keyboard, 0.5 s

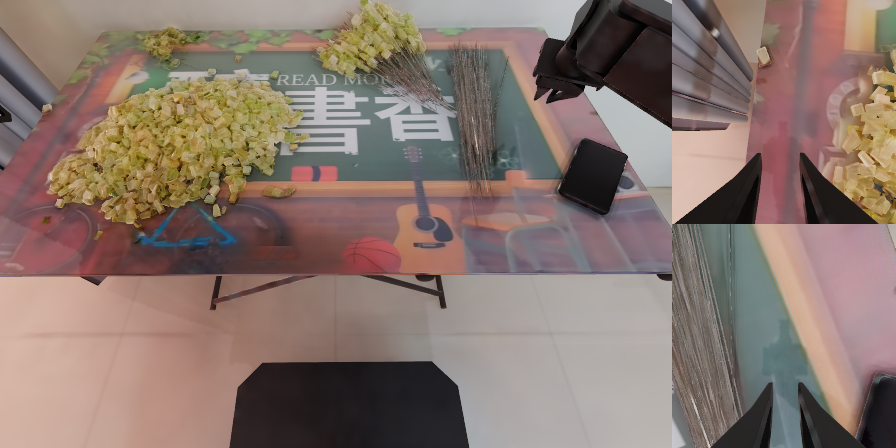R 388 368 488, 13 94 32, 92 0 -38, 19. L -595 351 420, -5 85 52, 99 0 11, 29. Base. Camera 441, -1 87 50, 100 1 0

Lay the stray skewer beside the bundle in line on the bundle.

B 23 9 -0.1
